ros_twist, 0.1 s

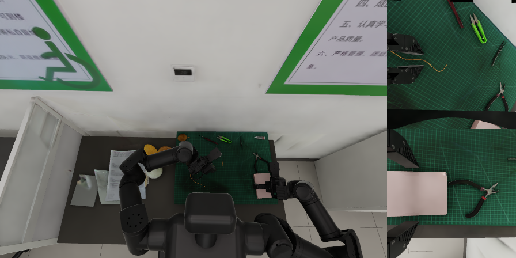R 229 -371 21, 17 2 -99, 6 -100 -1, 108. L 333 -65 37, 20 -29 -94, -83 -56 0, 25. Camera 71 45 1221, 39 0 -92, 2 -100 1

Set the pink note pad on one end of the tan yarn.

right_twist: {linear: {x: 0.002, y: 0.005, z: -0.027}, angular: {x: 0.00, y: 0.00, z: 0.00}}
right_gripper: {position: 0.108}
left_twist: {linear: {x: 0.008, y: 0.002, z: -0.023}, angular: {x: 0.00, y: 0.00, z: 0.00}}
left_gripper: {position: 0.024}
